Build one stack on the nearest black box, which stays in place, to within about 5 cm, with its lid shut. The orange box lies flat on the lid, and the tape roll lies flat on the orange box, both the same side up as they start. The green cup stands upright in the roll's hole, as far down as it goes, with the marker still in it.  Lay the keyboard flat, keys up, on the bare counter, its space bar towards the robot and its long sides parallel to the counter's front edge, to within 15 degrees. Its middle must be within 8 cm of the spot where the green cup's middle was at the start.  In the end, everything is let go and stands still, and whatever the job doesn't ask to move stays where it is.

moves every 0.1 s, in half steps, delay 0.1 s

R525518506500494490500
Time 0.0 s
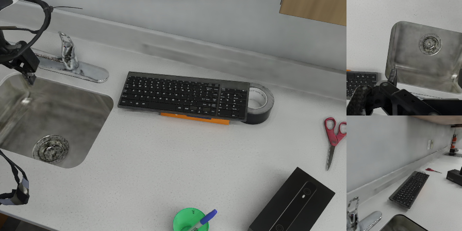C554 R419633370504600508401503514083e428560245

R548538511501486480500
R590570521504476461494
R619596527504466449494
R638610528505462441492
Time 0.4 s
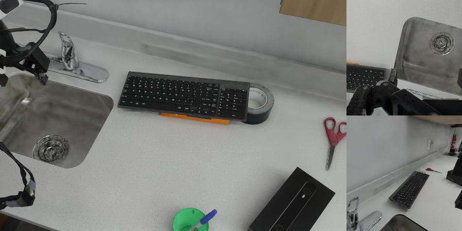C554 R427638372516598510401515507079e428560247

R644616529505458439500
R644614527503456439494
R644612527503456439500
R640610528505460439493
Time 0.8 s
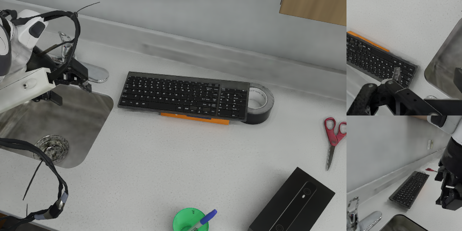C554 R449655377544588518412547488072e428560252

R632608529505462441500
R586580521504472461500
R567580528507476465500
R543554530510484472500
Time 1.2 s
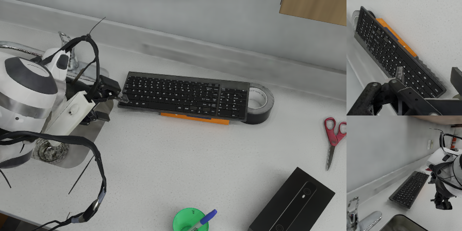C554 R469670381564571529434570474066e432560263

R551570541515480463500
R542556534512486472500
R535564545515488467500
R525568559521490465500
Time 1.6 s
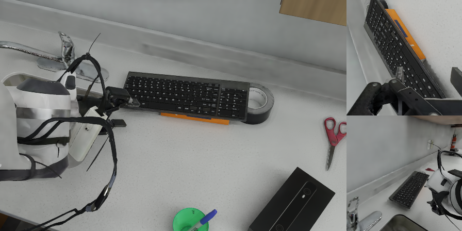C554 R476680384571558540449582472066e437563274

R515560560521492466500
R506556556519494475500
R500534540514496486500
R500512530511498492500
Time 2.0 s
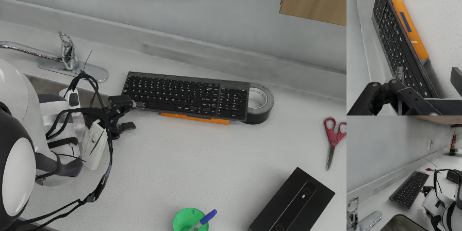C554 R478689390577543547464590476066e442568287

R503496520507500495500
R502488512505500495500
R501488508506500497500
R501490506
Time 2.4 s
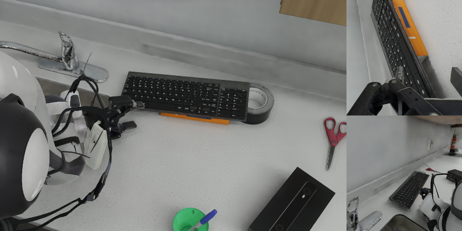C554 R479691393578541548466591478066e443570291

R501492504
R500496502
hold
hold
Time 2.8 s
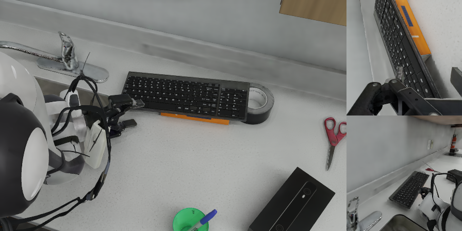C554 R479690393578539549466592480066e443570291

hold
hold
R513506508
R529514518
R543518528498498500500
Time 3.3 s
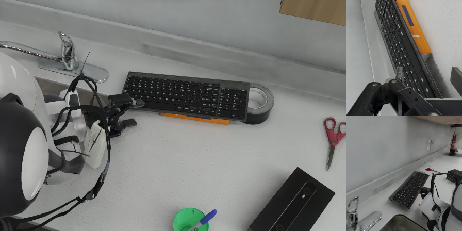C554 R479690394578539549467592480066e443570291

R555522532
R560522536497500505500
R560522538495500509500
R554520538493500509500
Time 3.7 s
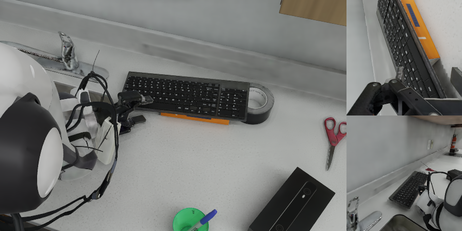C554 R486691398578537550468593480066e446572294

R552516537493498509500
R541514530493498507500
R532514524493496505500
R520512513492496503500
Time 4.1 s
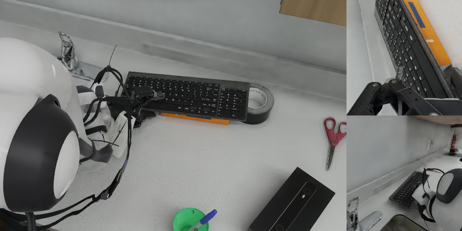C554 R492692402578539549465592481066e449574296

R511512508492496503500
R505504503497496494500
R502496502502498486500
R502488500509498478500
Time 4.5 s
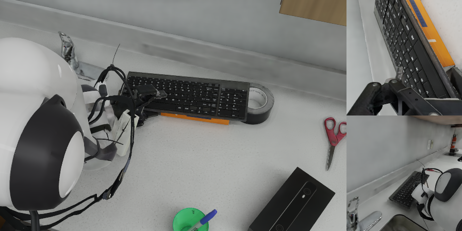C554 R494692403578538550467592481066e450575297

R497488496512500474500
R493486493510498472489
R491484493506498471489
R489482492498498470473
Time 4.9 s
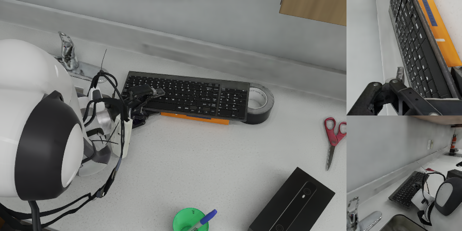C554 R493690404582525552480597486061e448577300

R491478491491498469482
R487478492485498468466
R486474490479498467474
R493480491482498474461
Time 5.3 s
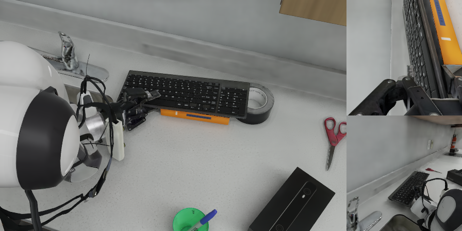C554 R490688403584514553494599484035e446579303

R499486492487500484470
R505490491491502491479
R507492493493502493487
R507490493493502493487
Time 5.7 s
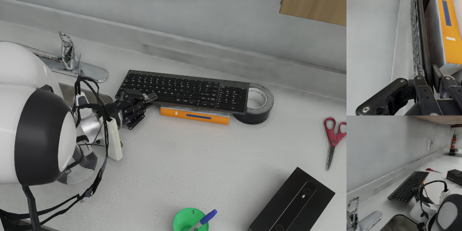C554 R489687403584510553500598481013e445580304

R507490493493502495487
R507490493495502495490
R507490493
R507492493
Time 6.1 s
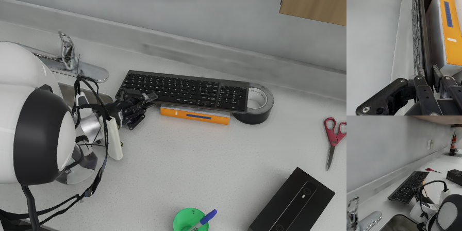C554 R489687403584510553502598479013e445580304

R505492493
R503474493
R503454493
R502436498
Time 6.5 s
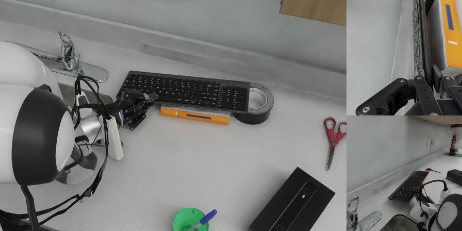C554 R490686402585509552503597477013e445579303

R498424500
R494440501
R494462501
R494482501
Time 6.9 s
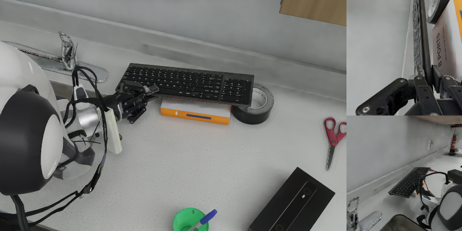C554 R490677402586508551504597478013e443575299

R496494503
R497498505
R497496505
R497494505
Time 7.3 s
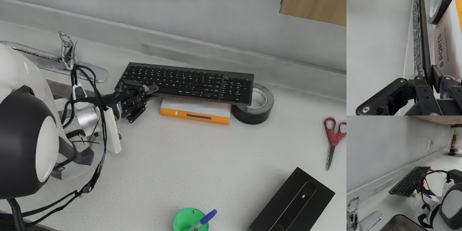C554 R490677402586509551504597477013e443574297

R499492504
R500494502
hold
hold
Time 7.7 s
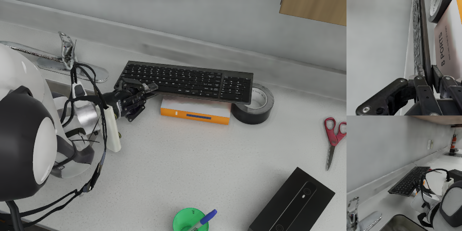C554 R490676402585509552503597478013e443574296

hold
R496502503
R496500503
hold
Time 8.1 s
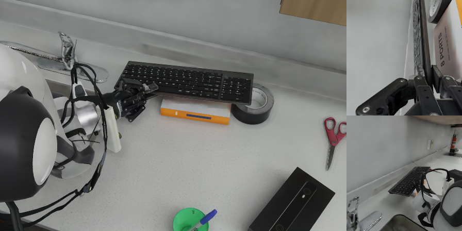C554 R490676402585510552502597478013e443573296

hold
hold
hold
R498496472496500503490
R493492442492502503490
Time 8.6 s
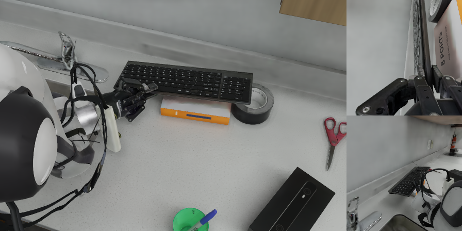C554 R489676402585510552502597478013e443573295

R492486416491502505490
R493482424493504505490
R492478416491504507490
R491478410491506507490
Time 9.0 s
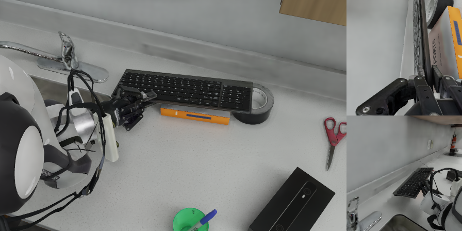C554 R489675394585513552501597474013e441570290

R489478399489506508490
R492480420491506505490
R492484416493504505490
R491490412493504505490
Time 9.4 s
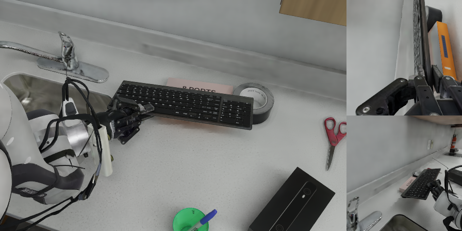C554 R487674382585518550498595470013e438565280

R492496404491506507490
R491504398491506507490
R489508399493506505490
R490510404493506505490
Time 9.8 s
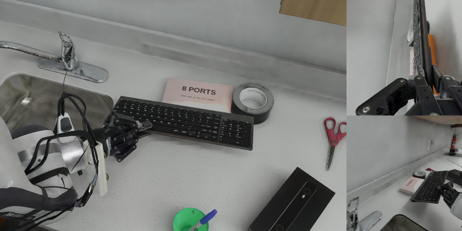C554 R486676369585523548494594465013e435562271

R488518409495506505490
R489524413497504505490
R488526419499504504490
R487532429503504506490
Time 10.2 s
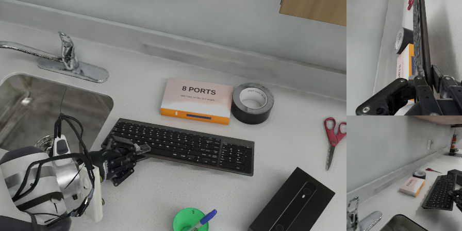C554 R485681355585527546493591460013e432561265

R487536439503504506490
R486534458505504503490
R488530473506504501490
R490518489508504501514
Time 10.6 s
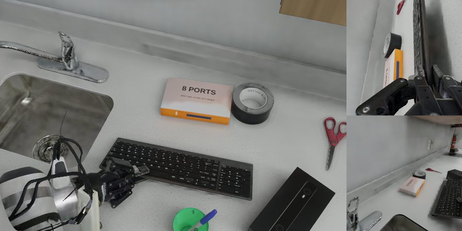C554 R484687345584530545491590458013e432560264

R492510501508504499508
R495502507508504499508
R495504507506504501500
R495506505504504501500
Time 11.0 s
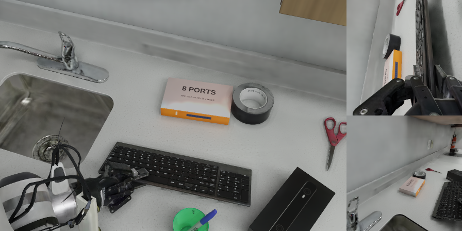C554 R484688344585528545492591459021e432561266

R495508505504504501500
R495508505
R495508505
R495506507
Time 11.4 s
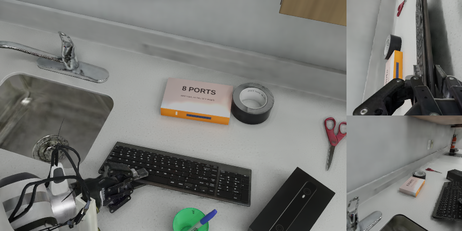C554 R484689344585527545491591460021e432561267

R497504505
hold
R503508493502504516507
R504516485507506531507
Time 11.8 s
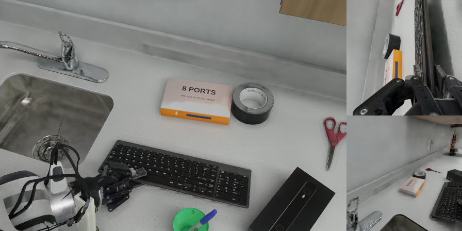C554 R483689344585528544490592461021e432561268

R505522479508508543512
R507516477511508549506
R509510476512508551512
R508510473514508551507
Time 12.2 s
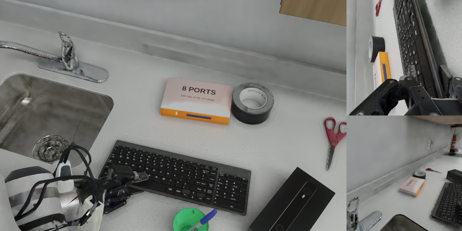C554 R483695343580544541469589466035e433560264

R495502466512510537506
R482498462508512523500
R474494461504512514500
R471494466503510510500
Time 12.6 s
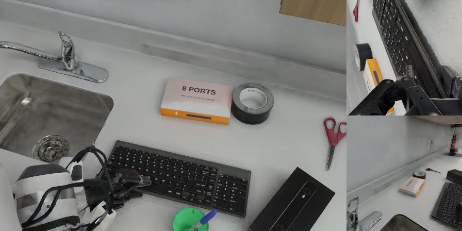C554 R483697340574555538452583473041e433560258

R470492472501506506500
R472490476500504502500
R474490478500504500500
R477488479500504498500
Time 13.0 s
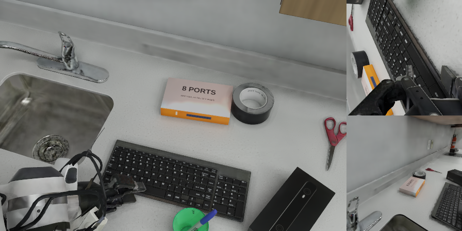C554 R479697338574558534447582477041e431559255

R482488474
R489490477
R497490478
R501490480
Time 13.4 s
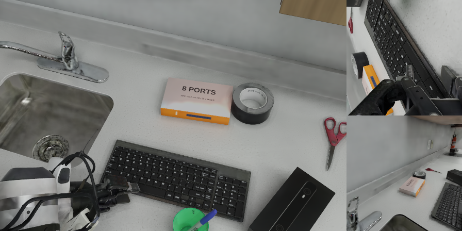C554 R476697337575558533446582480041e430559254

R503492481
R501492482
R502492484
R502492486
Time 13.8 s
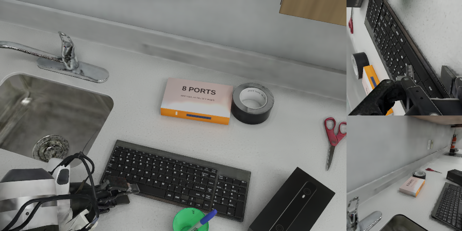C554 R476697336575557533447582479041e430559254

R502492490
R503494493
R504498497
hold
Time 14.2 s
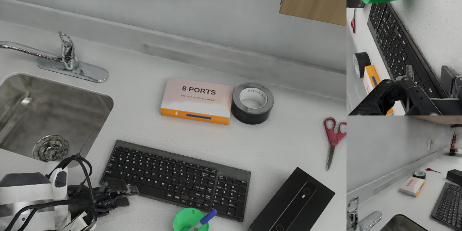C554 R476695334576556533448583478041e429559251

R500504502
R498506502
R498506502
R498506502
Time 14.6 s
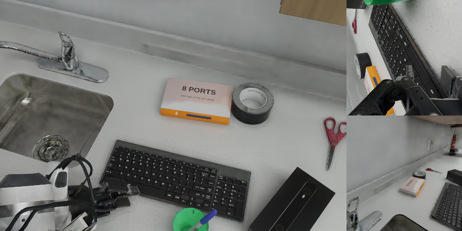C554 R477695334576556533448583478041e428559250

R496506503
R497506505
R497504505
R499504504
R499504504
R499504504
R501502504
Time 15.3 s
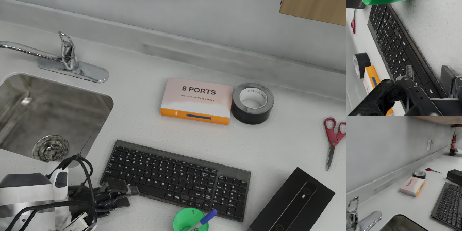C554 R476695334576557533448582478041e429559250

hold
hold
hold
hold
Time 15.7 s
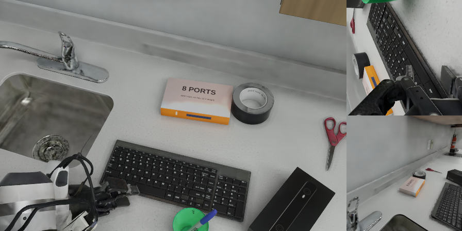C554 R476696335575557533448582478041e429559251

hold
R497484507
R496466513
R492438526500502502500
R491410536
R515416556513522506500
R539432571524540513500
